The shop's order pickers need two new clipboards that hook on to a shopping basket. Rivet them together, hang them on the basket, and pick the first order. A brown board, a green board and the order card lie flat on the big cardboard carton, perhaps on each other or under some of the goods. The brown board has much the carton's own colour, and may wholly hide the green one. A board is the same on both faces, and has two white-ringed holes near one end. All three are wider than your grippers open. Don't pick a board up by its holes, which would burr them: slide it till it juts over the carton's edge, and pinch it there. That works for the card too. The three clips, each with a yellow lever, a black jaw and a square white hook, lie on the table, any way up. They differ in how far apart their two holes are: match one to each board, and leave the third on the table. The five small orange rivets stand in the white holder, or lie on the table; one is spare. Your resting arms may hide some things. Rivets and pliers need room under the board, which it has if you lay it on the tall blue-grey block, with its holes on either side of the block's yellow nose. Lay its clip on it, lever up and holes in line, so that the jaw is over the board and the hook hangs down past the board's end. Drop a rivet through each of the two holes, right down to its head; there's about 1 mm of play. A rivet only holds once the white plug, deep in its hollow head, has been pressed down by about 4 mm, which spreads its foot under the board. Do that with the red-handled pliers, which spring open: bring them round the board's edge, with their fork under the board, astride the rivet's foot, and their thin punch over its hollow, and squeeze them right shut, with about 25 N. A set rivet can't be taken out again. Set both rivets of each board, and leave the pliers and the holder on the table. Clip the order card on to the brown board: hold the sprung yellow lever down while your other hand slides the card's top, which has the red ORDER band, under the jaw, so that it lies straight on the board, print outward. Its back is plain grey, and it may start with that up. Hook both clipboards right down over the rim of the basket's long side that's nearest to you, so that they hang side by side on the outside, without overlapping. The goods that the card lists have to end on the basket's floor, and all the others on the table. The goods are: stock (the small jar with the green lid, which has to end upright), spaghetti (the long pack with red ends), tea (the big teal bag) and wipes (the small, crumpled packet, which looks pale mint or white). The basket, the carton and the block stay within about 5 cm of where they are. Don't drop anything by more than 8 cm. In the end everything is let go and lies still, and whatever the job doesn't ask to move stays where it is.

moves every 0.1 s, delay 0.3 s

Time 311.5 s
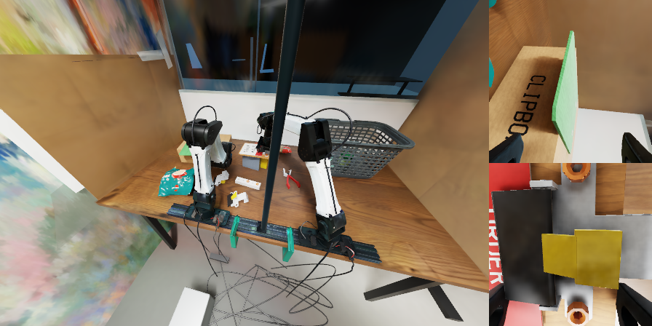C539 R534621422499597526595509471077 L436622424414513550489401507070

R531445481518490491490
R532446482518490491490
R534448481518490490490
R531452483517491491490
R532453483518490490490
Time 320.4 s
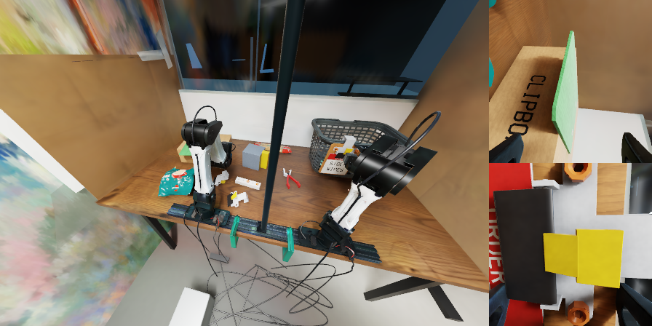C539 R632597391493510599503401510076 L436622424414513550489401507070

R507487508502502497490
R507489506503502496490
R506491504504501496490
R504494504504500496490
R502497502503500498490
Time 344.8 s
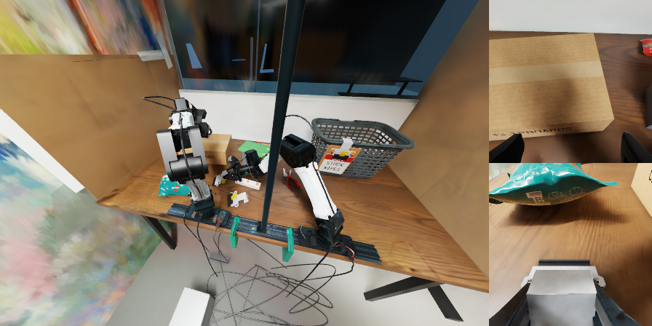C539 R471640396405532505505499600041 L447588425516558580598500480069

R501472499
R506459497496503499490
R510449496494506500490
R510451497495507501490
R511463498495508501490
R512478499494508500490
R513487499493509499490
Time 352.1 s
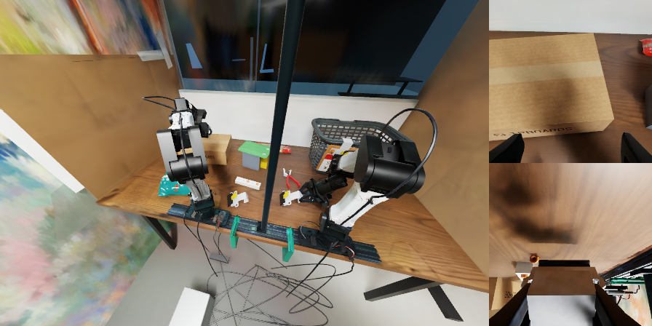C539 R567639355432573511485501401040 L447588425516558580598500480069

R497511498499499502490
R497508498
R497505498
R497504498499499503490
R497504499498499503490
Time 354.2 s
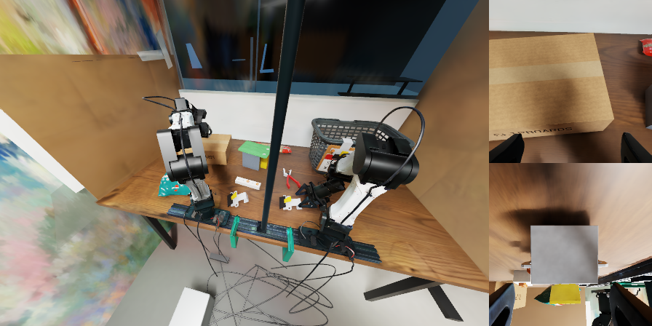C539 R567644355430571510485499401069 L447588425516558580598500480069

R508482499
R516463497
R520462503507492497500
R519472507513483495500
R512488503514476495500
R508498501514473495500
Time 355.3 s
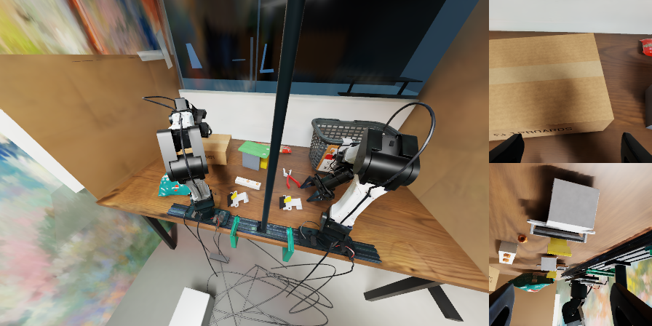C539 R571632354430571500510509401069 L447588425516558580598500480069

R503503499512471497500
R503503499512470497500
R503503499511470497500
R502503499511470497500
R503503499511471497500
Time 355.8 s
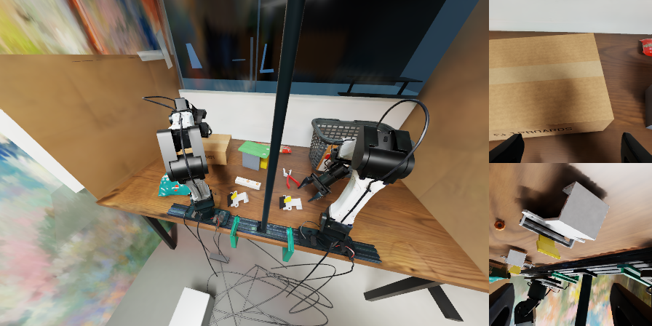C539 R571633354434574487543523412069 L447588425516558580598500480069

R503503499511471497500
R503503499511471497500
R503503499510470497500
R503503500510470497500
R504503500510470497500
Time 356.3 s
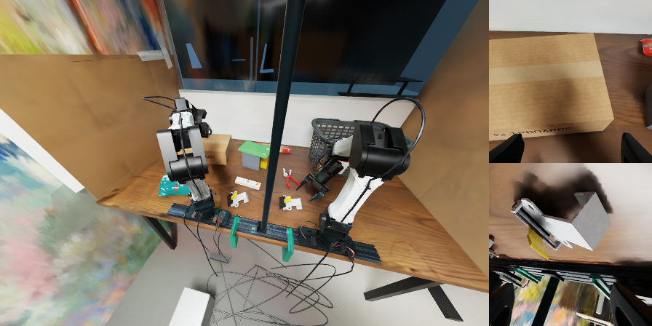C539 R570634354443579477570532436069 L447588425516558580598500480069

R504503500510471497500
R504502500510471497500
R504502501511471497500
R504502503512471497500
R504501504513470496500
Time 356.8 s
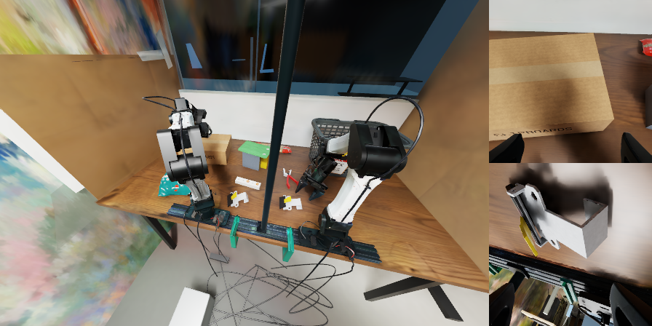C539 R570635353454583470587537468069 L447588425516558580598500480069

R504501505513470496500
R505500505514471496500
R505500505513471497500
R504500504513471497500
R504501503512470497500
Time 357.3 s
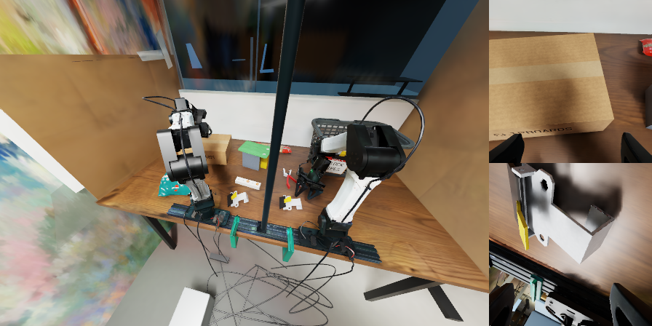C539 R569636352467588466593537505069 L447588425516558580598500480069

R504501501512471497500
R504502499511471496500
R504503497510471496500
R504504496509471496500
R504504496509471496500
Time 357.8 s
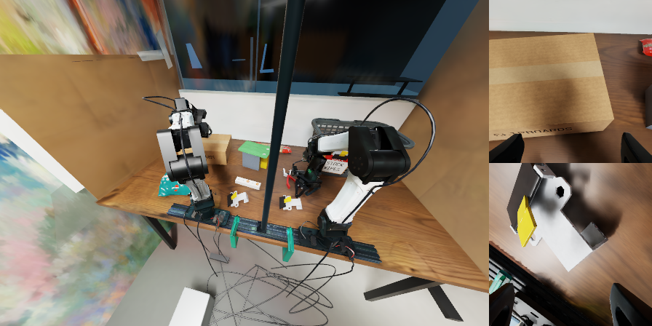C539 R569636354479594473586531541069 L447588425516558580598500480069

R504503497509471496500
R504503497509471496500
R504503497509471495500
R503504497509471495500
R503504497509471495500
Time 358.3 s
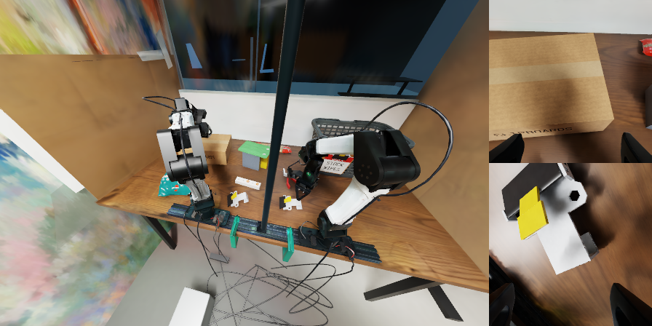C539 R569637354490598482567520572069 L447588425516558580598500480069

R504504497509471495500
R504503497509471495500
R504503497509471495500
R504503497505479496500
R504503497502487496500
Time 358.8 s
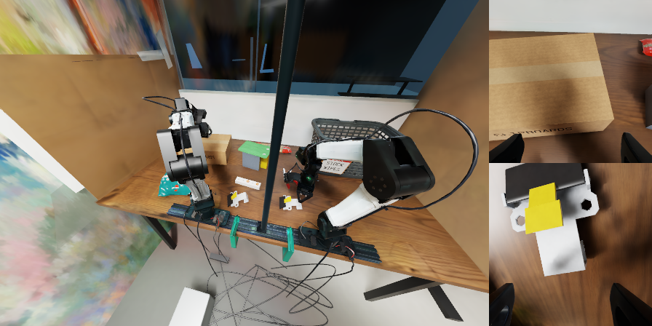C539 R569637354497600494539507592069 L447588425516558580598500480069

R504503497500493497500
R503503497500495497500
R503503497500497498500
R503502497500498498500
R502501498
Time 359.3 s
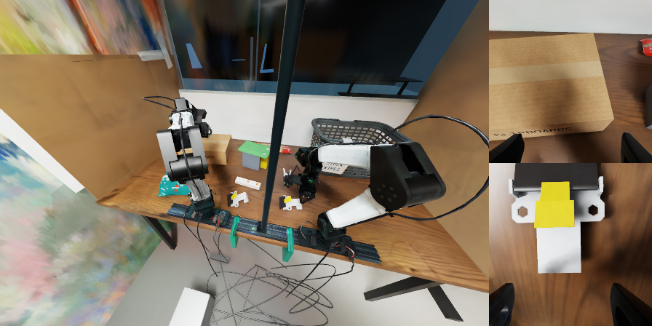C539 R569638354499600500520500598069 L447588425516558580598500480069

hold
hold
hold
hold
hold
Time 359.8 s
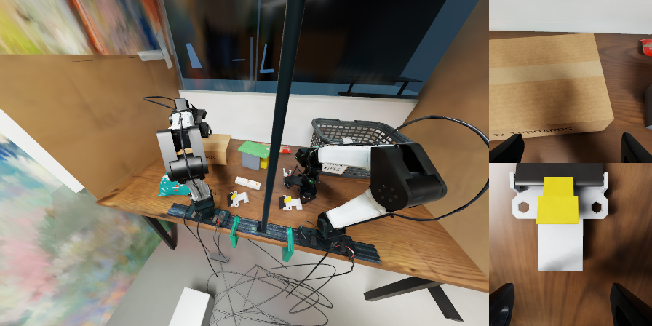C539 R569638354501600501518499598069 L447588425516558580598500480069

R499510495498500500500
R499517491496500499500
R499521489495500499500
R500515492496500499500
R500514495497501499500
R500513498
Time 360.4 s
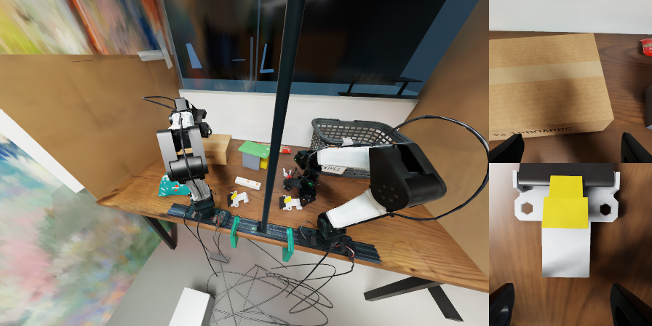C539 R569641352501600499516500599069 L447588425516558580598500480069

R500514498498502500500
R500511498498502500500
R499508501499502500500
R499507503500502500500
R499507505501502501500
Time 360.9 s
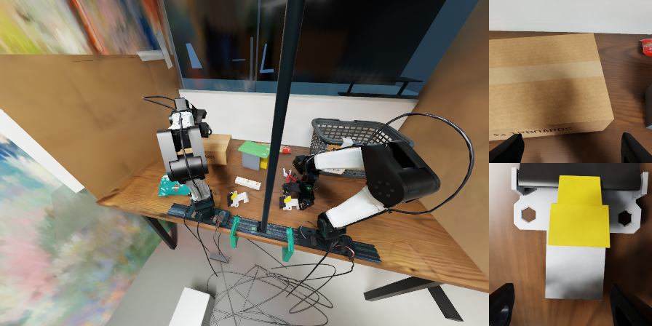C539 R569646351502600498515502599069 L447588425516558580598500480069

R499507504501503501500
R499505502
R500504500
R500503499
R500503499
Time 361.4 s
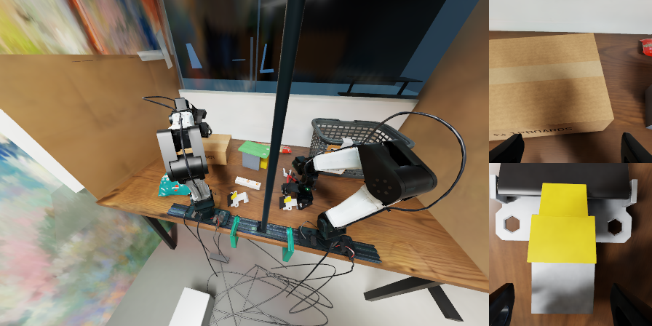C539 R569648353501600501515499599069 L447588425516558580598500480069

R500503499
R501503499
R501502499
hold
hold
R500500500500500500460
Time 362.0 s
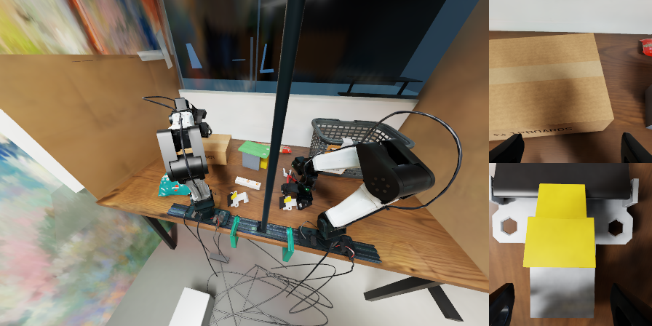C539 R569649353501600501517499599069 L447588425516558580598500480069

R500500500500500500460
R500500500500500500460
R500500500500500500460
R500500500500500500460
R500500500500500500460
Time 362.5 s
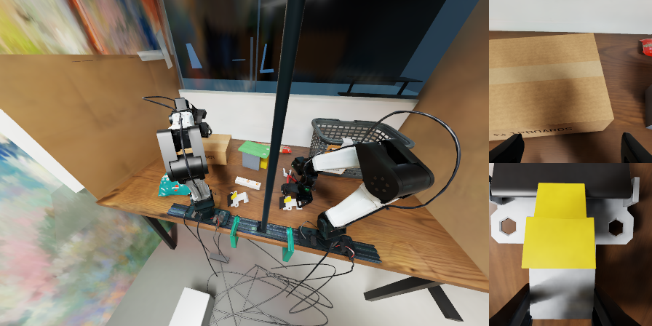C539 R569649353501600500517500598040 L447588425516558580598500480069

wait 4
R500485500
R500471500
R497456512503501501490
R492447531508501504490
R488446547509504506490
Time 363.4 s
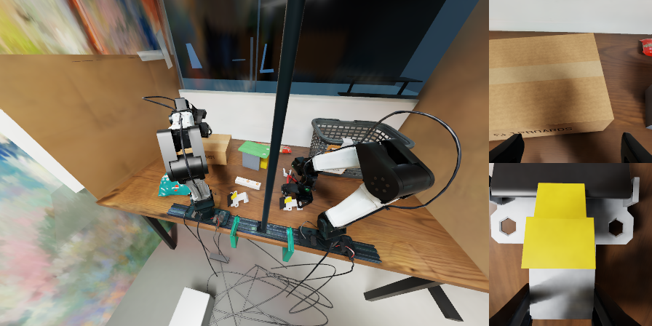C539 R569648351502600497518503598041 L447588425516558580598500480069

R486449556508506509490
R484459555507506510490
R485467548505506510490
R485470542504505510490
R488477531504504508490
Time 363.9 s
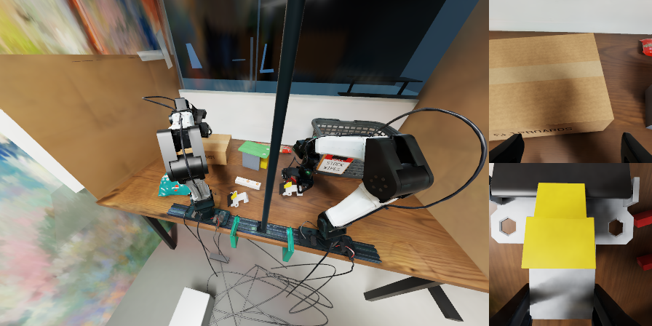C539 R567631363499600502521498598041 L447588425516558580598500480069

R488478532504505508490
R487477535504505509490
R486475544504506510490
R489478533504505508490
R488480533504505508490
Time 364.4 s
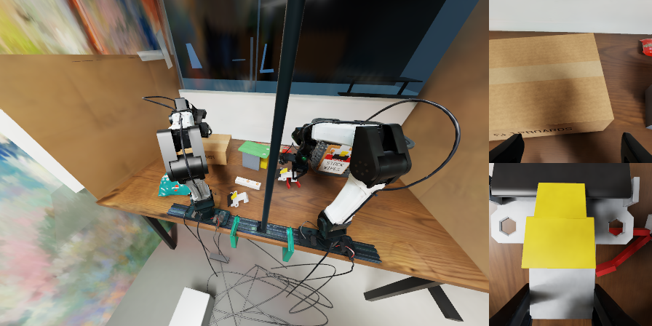C539 R563623377492600505527497596041 L447588425516558580598500480069

R487479536504505509490
R486478544504506510490
R489481533503505509490
R489482533503505509490
R488482536504505509490
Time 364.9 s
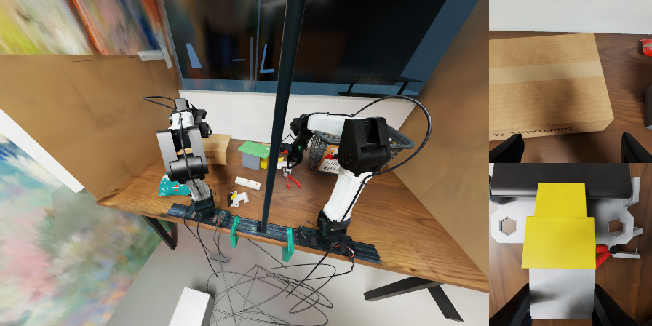C539 R559618392485598510533496594041 L447588425516558580598500480069

R486482545505506510490
R489485533504505509490
R488489532503505509490
R487490537504505509490
R485492543504506510490
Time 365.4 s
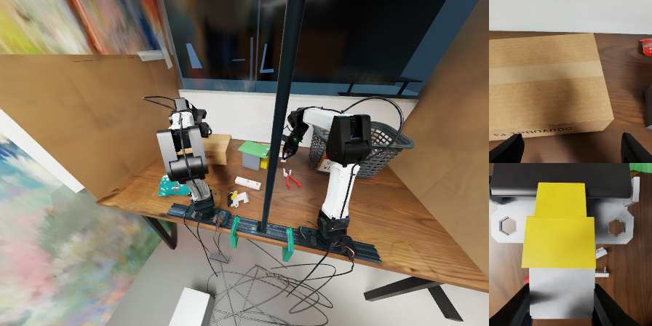C539 R555614406479597514539496592041 L447588425516558580598500480069

R488493532503505509490
R488498524503504507490
R487501520504502506490
R486503519504502506490
R488501513502501505490
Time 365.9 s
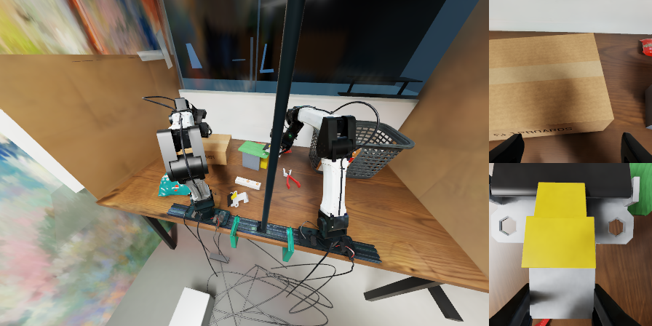C539 R552616418473595517545497589041 L447588425516558580598500480069

R488501509501500504490
R487501508502499504490
R486500509503499504490
R485500506502498504490
R486503503500498503490
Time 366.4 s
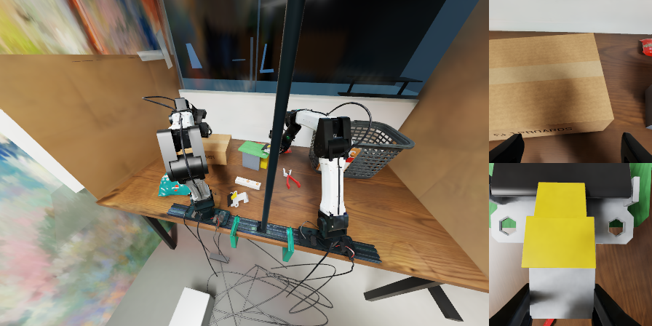C539 R550620423472594519548497588041 L447588425516558580598500480069

R486506503500498503490
R486506503500498503490
R488504502500499503490
R490503500499499503490
R491502499499499503490
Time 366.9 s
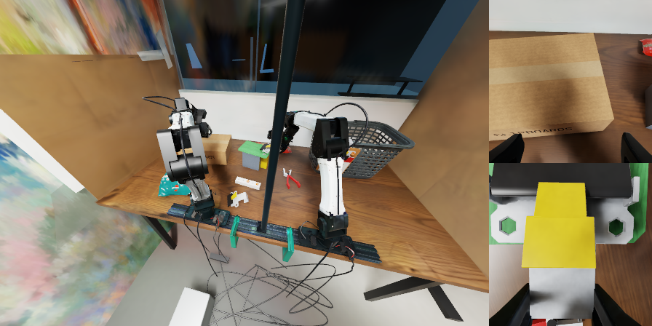C539 R548622426471594521548495588041 L447588425516558580598500480069

R491501499499498503490
R491501499500498503490
R491500499500498503490
R492500498
R495500498
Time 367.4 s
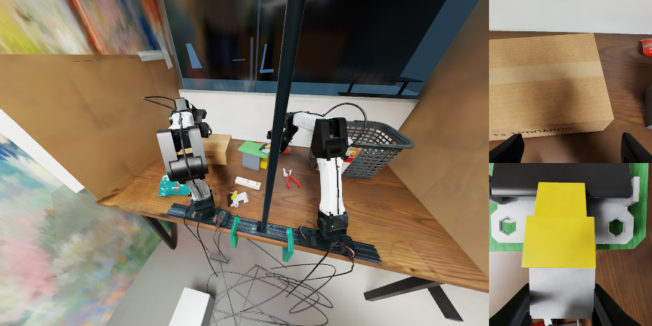C539 R548622426471593521548495587041 L447588425516558580598500480069

R498500499
hold
hold
hold
hold
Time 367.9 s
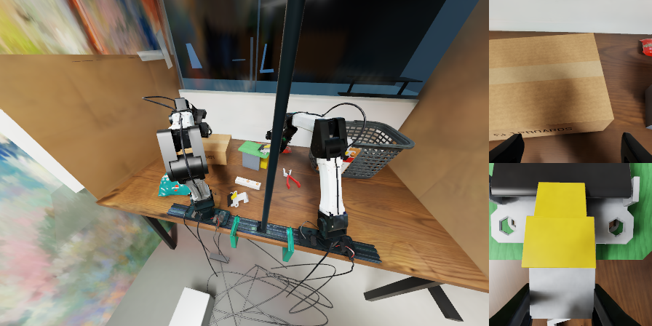C539 R546623426468593520547497588041 L447588425516558580598500480069

R500502501
R500505501499500500490
R499508501
R499510501498500500490
R498509501
R497507501499499501490
R498504501
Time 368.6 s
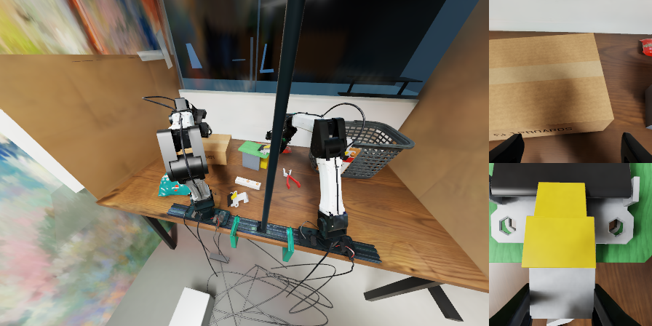C539 R545624426468593520547497588041 L447588425516558580598500480069

R498503500
hold
hold
hold
R499501500499500500535
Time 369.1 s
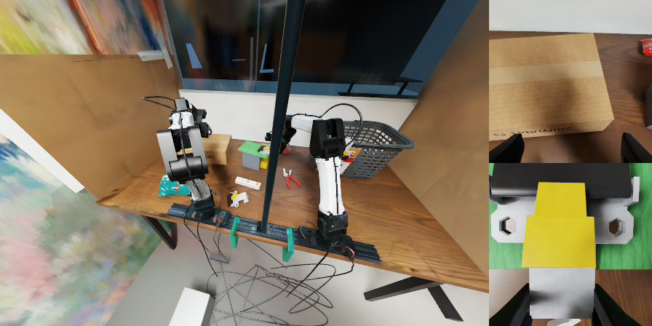C539 R545626426467593519547498588041 L447588425516558580598500480069

R500501500499500500535
R500500501500500500529
hold
hold
R500498501
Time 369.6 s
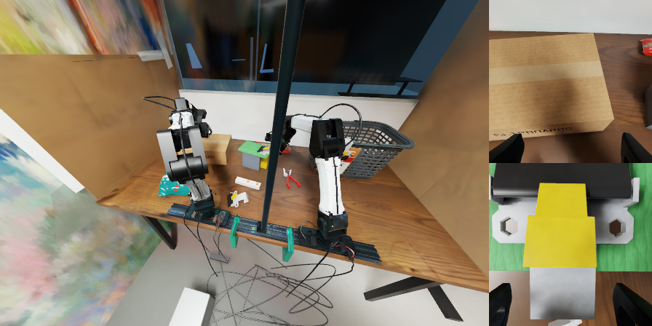C539 R545626426467593518547499588074 L447588425516558580598500480069

R500498501
R504489499
R507480497
R511467497
R515457499503500500500
R510459487505498500500
R506465477507496501500
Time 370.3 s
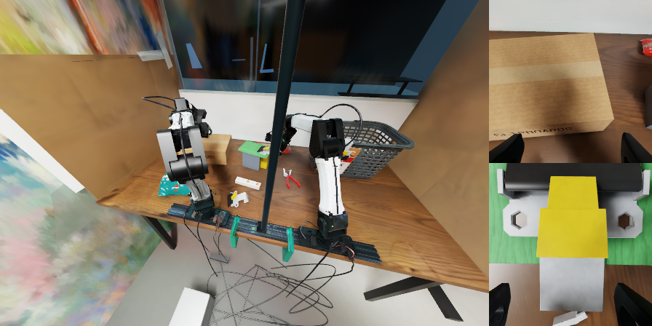C539 R545625424467593515546502589075 L447588425516558580598500480069

R503474473505496501500
R495486471505495501500
R489500469504494501500
R482508461501492500500
R485503469501493500500
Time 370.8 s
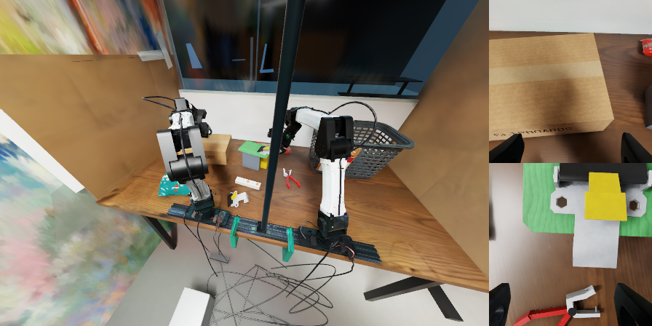C539 R547615417467593516544500590075 L447588425516558580598500480069

R483503474503493500460
R481505475504492501460
R476510469502491501470
R482506476502493500488
R480506480502493501495
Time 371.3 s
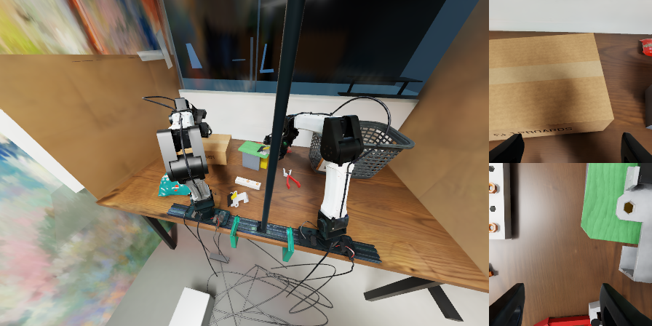C539 R540621406466593513535500594045 L447588425516558580598500480069

R476508482503493501500
R470511479503491501500
R478507482502493500500
R477507487501495500500
R473510492501495500500
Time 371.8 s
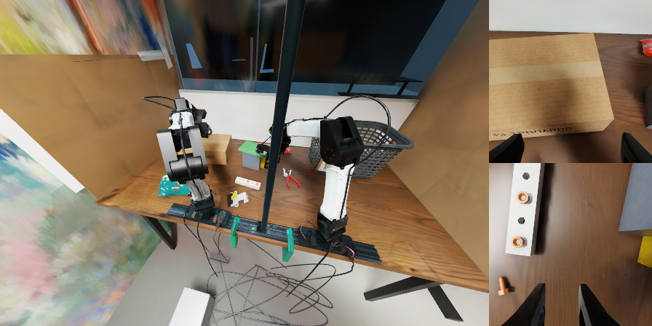C539 R529627398464593510523499597025 L447588425516558580598500480069

R467516492501494500500
R476516494500496499500
R476513500500497499500
R475509506501498499500
R472508509502497500500
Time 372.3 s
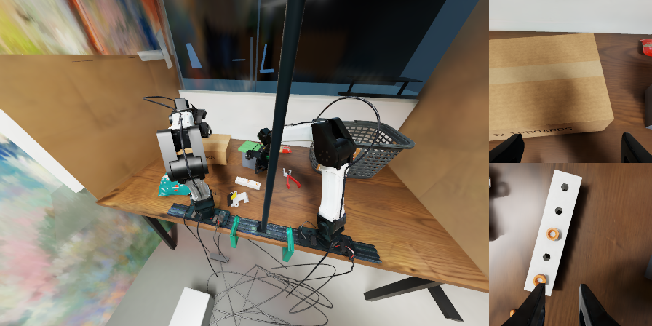C539 R515632392462592506511498599025 L447588425516558580598500480069

R476506508503498500500
R481504508503499500500
R488505508503500500500
R493507508503501500500
R498507507503502500500
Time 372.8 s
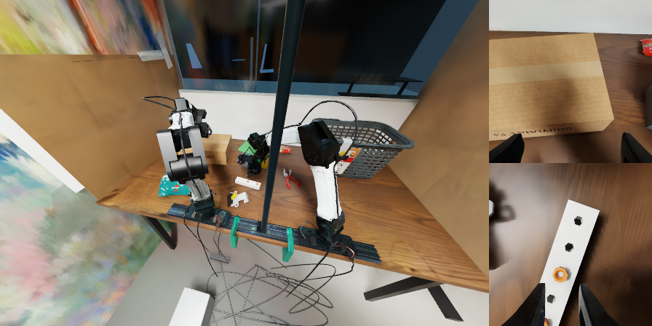C539 R505638392462592502504499600025 L447588425516558580598500480069

R499507505
R501509502
R502513500
R503516499499501497500
R505514498499501497500
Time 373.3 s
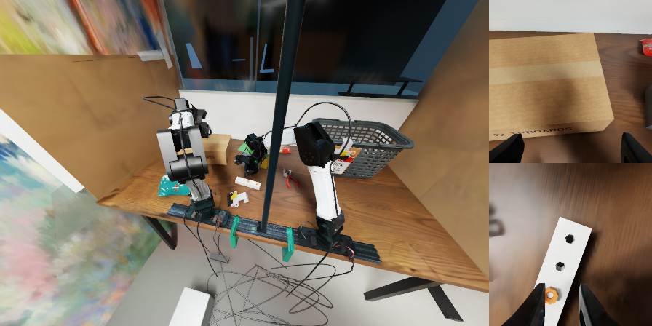C539 R501639394459591505503496600025 L447588425516558580598500480069

R505510498499501497500
R505506498
R505506498
R505506498
R505506498
